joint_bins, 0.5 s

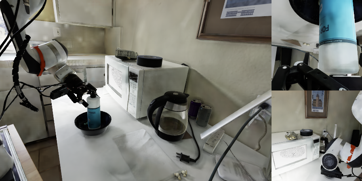R joints 4 5 27 -152 -68 115 152, 388 25 155, 30 -76 -57, 93 38 -2, 88. Camera 70 -513 465, 70 61 -36, 67 -74 7

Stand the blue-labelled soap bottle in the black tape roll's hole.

129 128 127 128 128 128 128 255
